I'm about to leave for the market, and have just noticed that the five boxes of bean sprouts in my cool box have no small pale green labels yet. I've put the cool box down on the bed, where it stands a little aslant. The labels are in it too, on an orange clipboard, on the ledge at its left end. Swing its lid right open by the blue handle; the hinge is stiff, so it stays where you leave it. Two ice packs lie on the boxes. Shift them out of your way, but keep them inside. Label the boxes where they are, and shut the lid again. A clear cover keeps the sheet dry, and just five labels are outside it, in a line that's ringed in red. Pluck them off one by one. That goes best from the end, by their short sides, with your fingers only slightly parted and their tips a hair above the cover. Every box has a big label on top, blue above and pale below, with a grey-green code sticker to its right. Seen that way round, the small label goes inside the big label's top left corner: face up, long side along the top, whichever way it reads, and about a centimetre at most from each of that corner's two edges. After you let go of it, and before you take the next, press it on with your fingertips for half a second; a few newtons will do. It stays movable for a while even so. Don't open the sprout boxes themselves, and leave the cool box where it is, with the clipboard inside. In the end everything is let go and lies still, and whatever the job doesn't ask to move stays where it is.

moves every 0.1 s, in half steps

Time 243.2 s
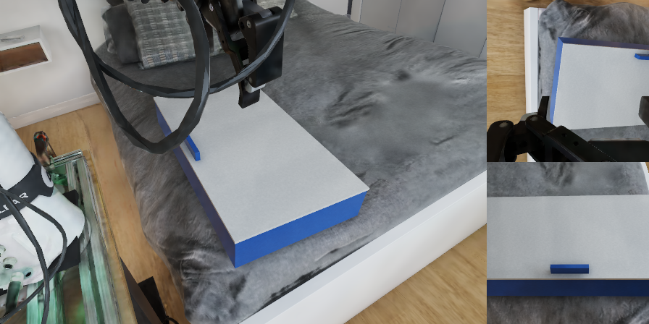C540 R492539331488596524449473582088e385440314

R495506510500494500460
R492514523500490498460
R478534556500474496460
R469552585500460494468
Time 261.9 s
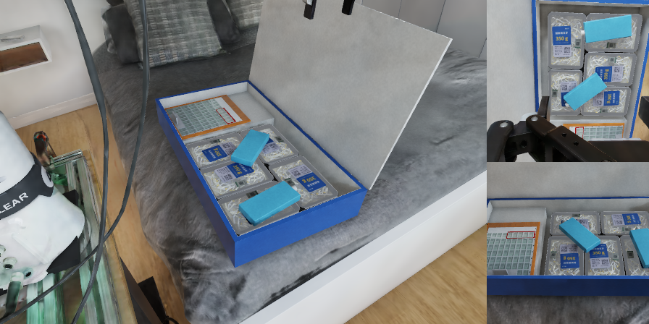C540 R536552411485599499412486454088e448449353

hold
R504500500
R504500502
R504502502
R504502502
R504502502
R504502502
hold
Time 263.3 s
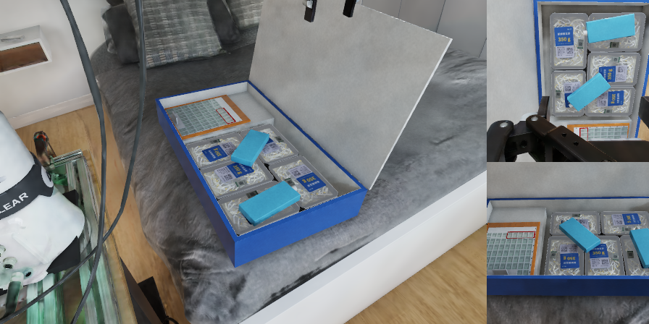C540 R536554411487599500410488458088e447449353

R459580467494546500500
R442614452492566501500
R427638444490582501500
R415652439488592501500
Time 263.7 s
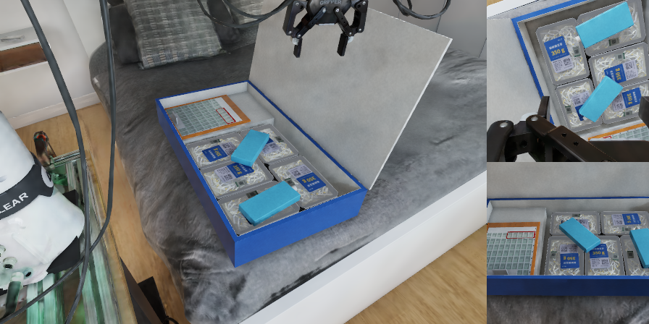C540 R530572404487599499401487489088e447449352

R411656437488596501500
R411656439488598501500
R415658443490598499500
R421662444490598499500
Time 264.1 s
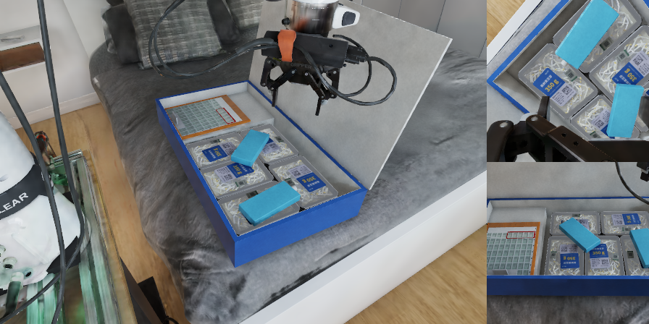C540 R517595394487599499408488537088e448450354

R425666446488598501500
R434662451488588501500
R445656458490576501500
R462638477492554501500
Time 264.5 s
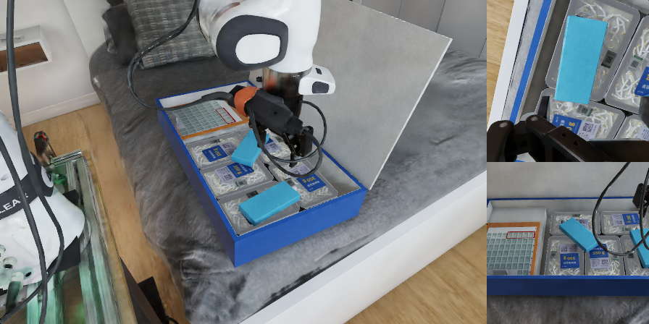C540 R506617385487599500432491573088e455457359

R475622490494534500500
R490592503498518502500
R499568512500510502500
R508542519502506502500
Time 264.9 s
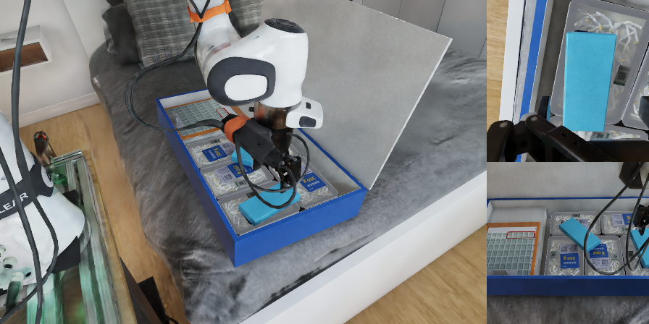C540 R502630382487599498439494579088e461464363

R512524521502506502500
R512516521
R510512519
R508512519
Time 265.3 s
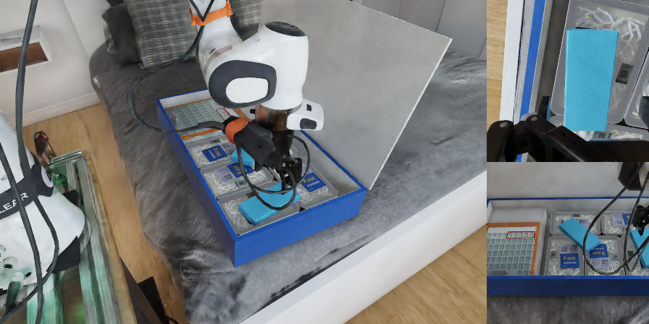C540 R503631382488599498440494580088e462466364

R505514518
R505514516
R503512510
R500508504
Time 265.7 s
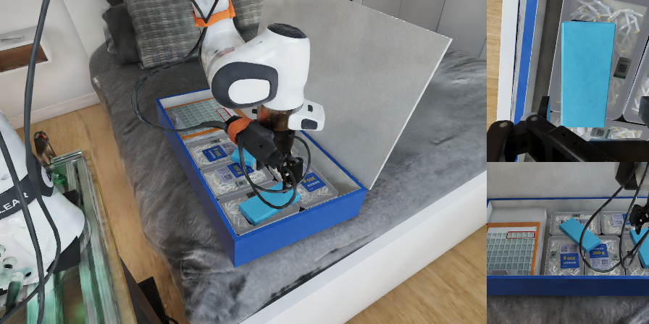C540 R504632385488599499441493580088e463467364

hold
hold
R498494498
R498494498
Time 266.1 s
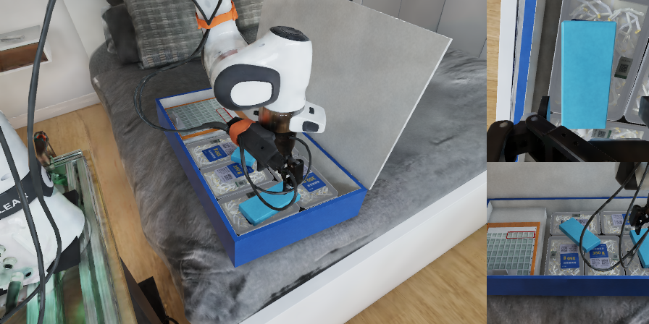C540 R504633385487599499441493581088e463468364

R498494500
R496494500
R496494500
R498494498
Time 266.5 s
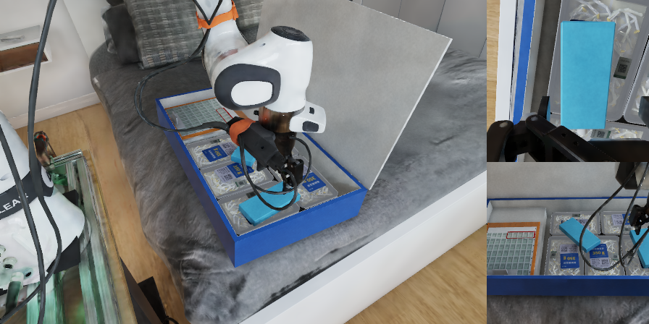C540 R504633385486599500441492581088e464469364

R498494498
R498494498
R496508498
R494522496
R488558497
R484592495500498500500
R488610495
R496616498
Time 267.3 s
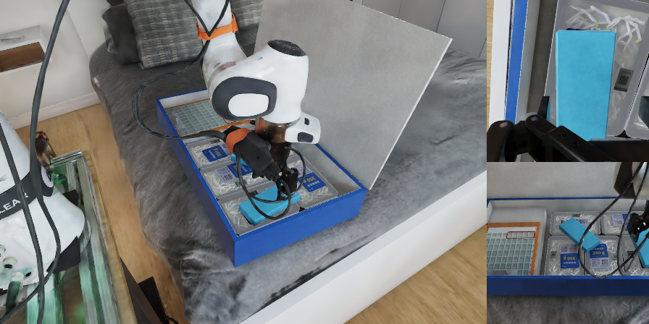C540 R500640384484599499442491581088e467473365

R504596500502496494500
R510574503502496494500
R514548503502496494500
R516532505502496494500
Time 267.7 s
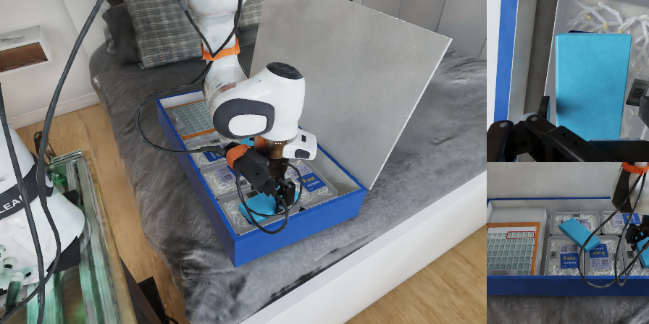C540 R499649384484599499442491581088e471481367

R516522503502496494500
R514518501502496494500
R510518499502496494500
R508518499502496494500
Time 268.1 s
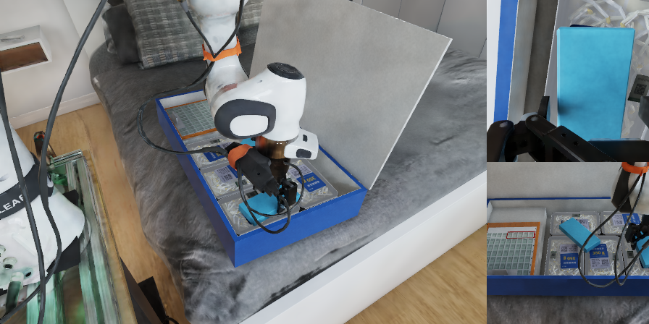C540 R500649385485599499441492580088e471481367

R506518500
R504516500
R504510500
R504504502
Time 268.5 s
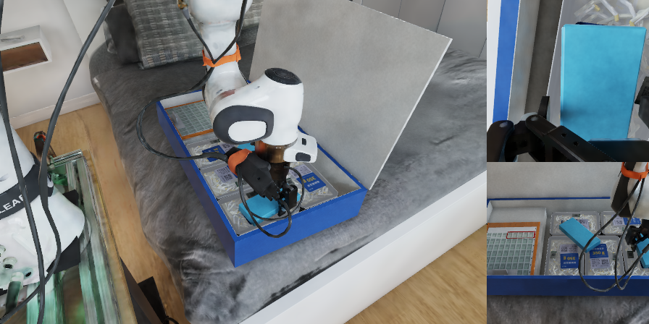C540 R500652384487599499440493580088e472483368

hold
R500496502
R498494500
R498496500
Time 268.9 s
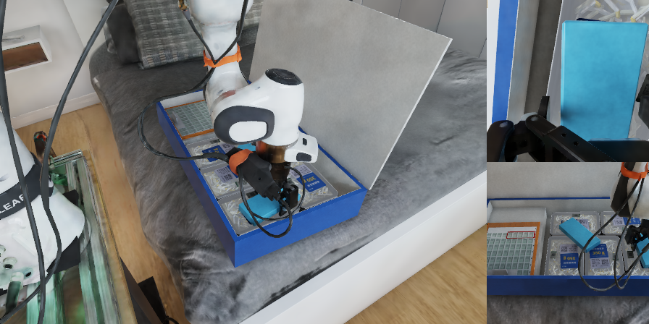C540 R501652385487599499440493580088e472484368

R498496498
R498496498
R498496498
R498496498
R498496498
R498496500500500502462
R498496500500500502462
R498496500500500502466
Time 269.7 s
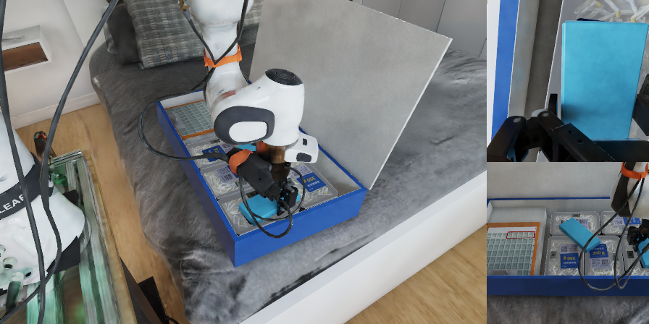C540 R501652385487599500440493580071e472484367

R498496498500500502476
R498496498500500502483
R498496498500500502483
R498496498500500502483
R498496498
R498496498
R498496500
